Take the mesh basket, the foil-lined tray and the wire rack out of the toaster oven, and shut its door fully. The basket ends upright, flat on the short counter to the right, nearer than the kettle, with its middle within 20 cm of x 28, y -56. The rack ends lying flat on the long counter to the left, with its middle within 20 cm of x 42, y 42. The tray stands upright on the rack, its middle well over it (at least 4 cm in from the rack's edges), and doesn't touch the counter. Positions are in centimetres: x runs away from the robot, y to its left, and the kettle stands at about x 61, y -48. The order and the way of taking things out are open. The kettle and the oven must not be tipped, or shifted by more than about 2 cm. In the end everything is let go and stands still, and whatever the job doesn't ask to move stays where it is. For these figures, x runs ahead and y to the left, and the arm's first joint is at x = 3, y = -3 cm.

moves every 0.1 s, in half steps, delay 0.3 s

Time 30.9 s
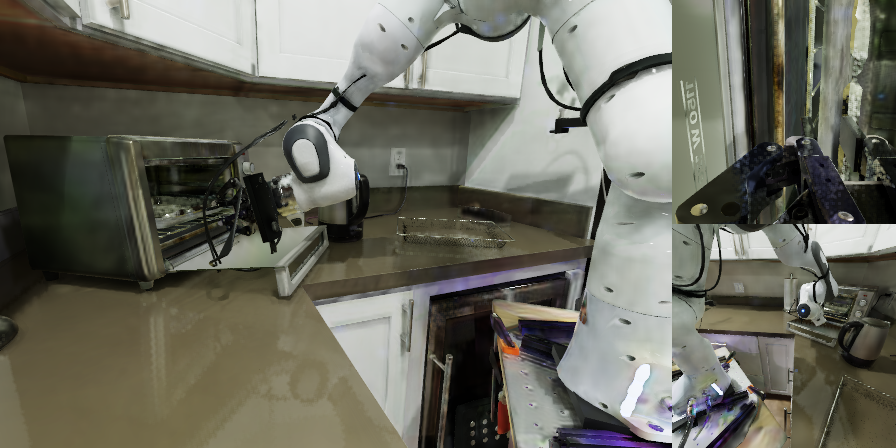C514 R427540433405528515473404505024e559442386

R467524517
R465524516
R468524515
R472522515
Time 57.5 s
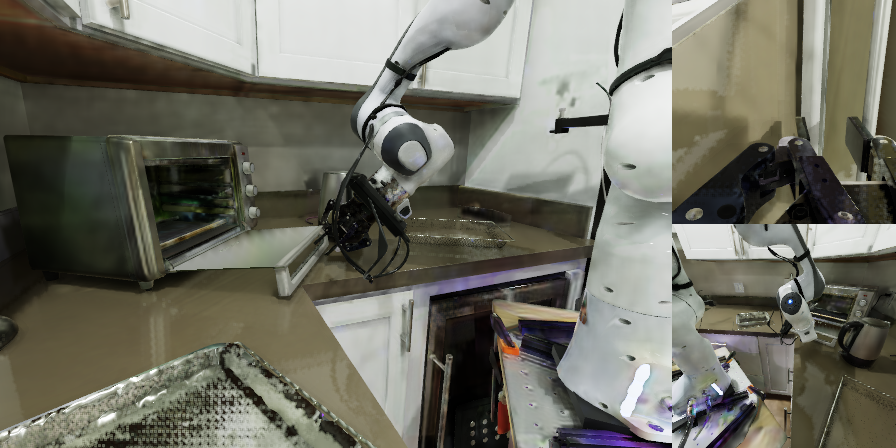C514 R492557428429570507431429513032e581424369

R485526499
R482524500
R479522501
R482520500
R484518501
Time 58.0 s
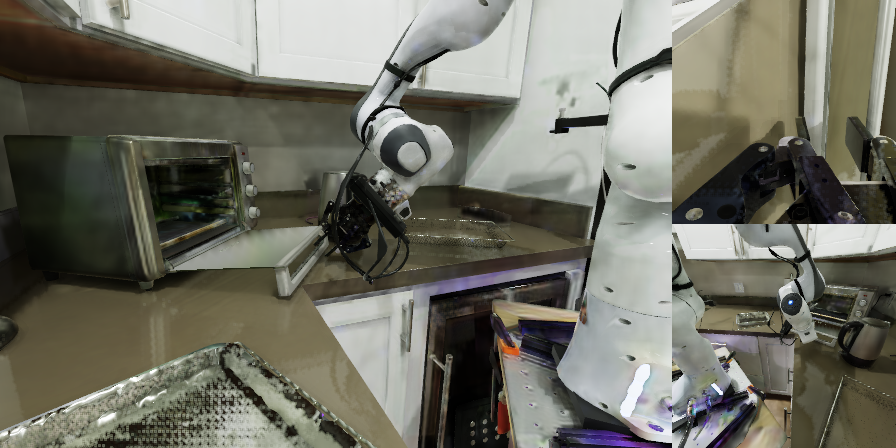C514 R492558428429570507431429513032e580425369

R485516499
R485514499
R485514499
R485514499
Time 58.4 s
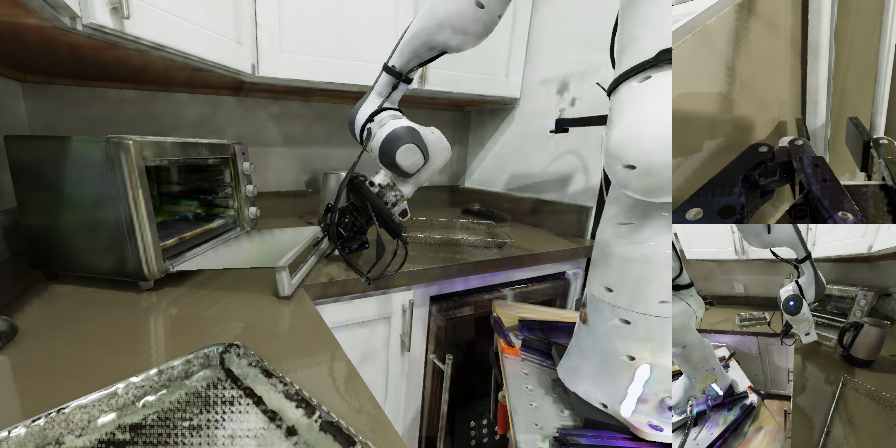C514 R492559428429571507431429513032e579425370

R485512499
R488510501
R495504502
hold
R501496503
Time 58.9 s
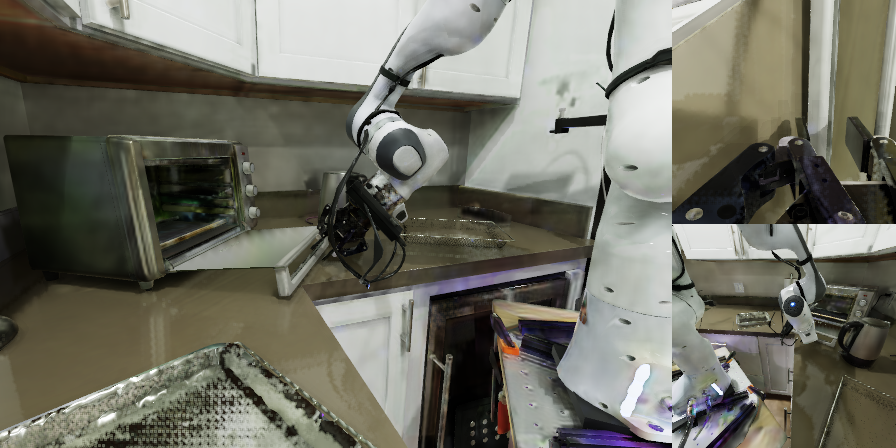C514 R490561428430571506430430513032e578426371

R504496502
R504496502
R503496499
R503496499
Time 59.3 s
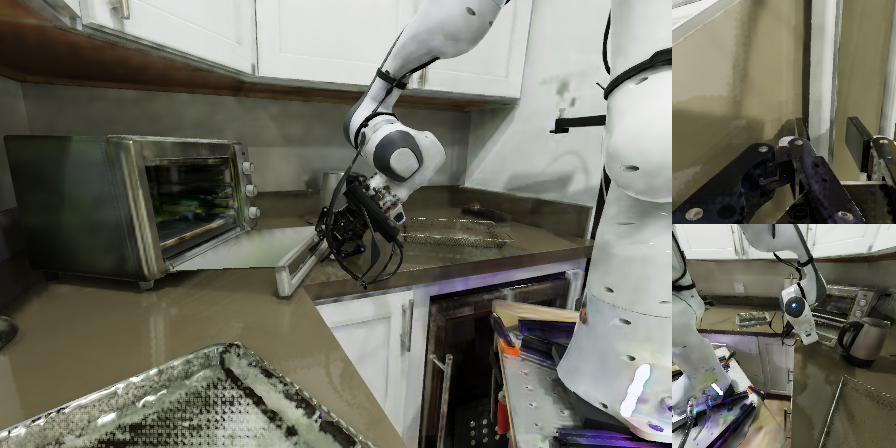C514 R490562428430571505430430513032e577426372

R502496496
R502496496
R502496496
R502496496
R502496496
R502496496
R502496496
R502496496
R502496496
R502496496
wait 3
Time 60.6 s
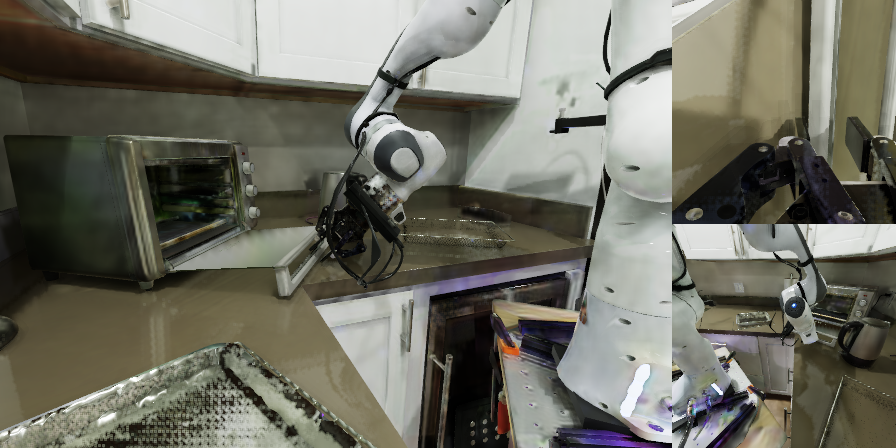C514 R490561428429571505430429513032e577426372

hold
hold
hold
R496492500
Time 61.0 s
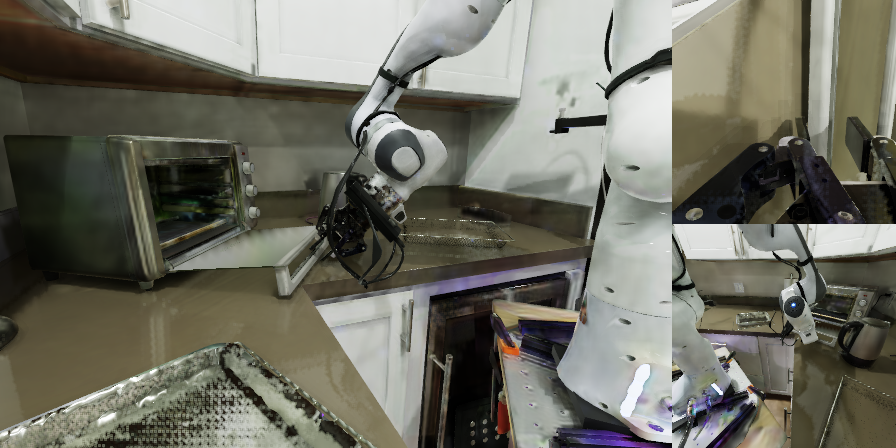C514 R490561428429570506431429513032e578426371

R491484500
R488456501502500501500
R486432502
R480408504501500503508
R479394503499502502508
R471382504499502502514
R464378505500502500508
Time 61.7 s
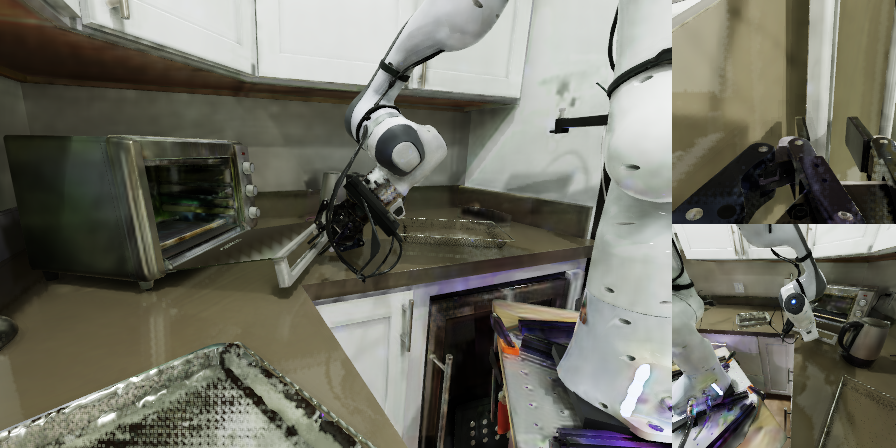C514 R488556429428569506432428512034e580425369

R452378507501504498510
R440378513501504498505
R421384519501504498509
R407392525501506498505
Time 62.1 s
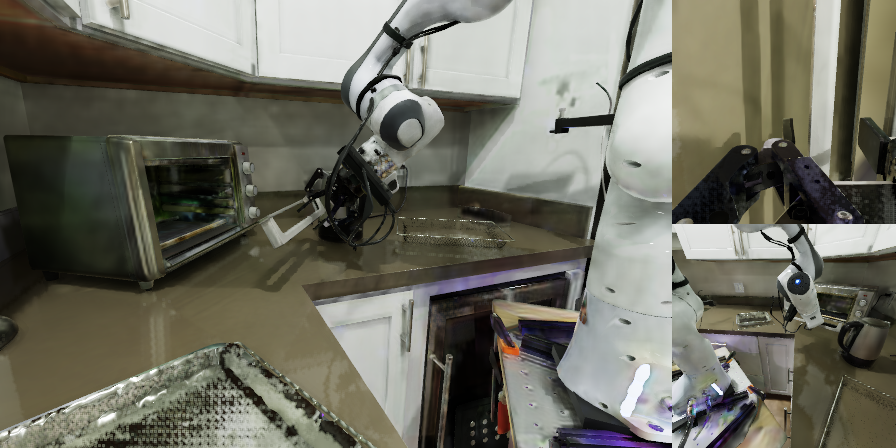C514 R483539429426567505434426512050e586422362

R392406534501506498500
R379416538501506498500
R379440541501506498500
R379462545501506498500
